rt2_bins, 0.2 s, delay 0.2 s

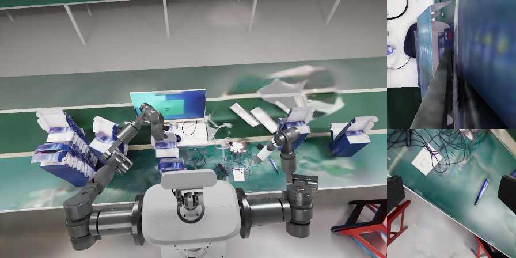R 391 -432 319, 21 0 -98, 63 -77 14, 94. L 587 140 274, -1 -25 -97, -100 2 1, 2. Camera -178 -5 1556, 53 -3 -85, -6 -100 -1

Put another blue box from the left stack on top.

0 128 128 128 128 128 128 3 133 128 122 128 123 128 255
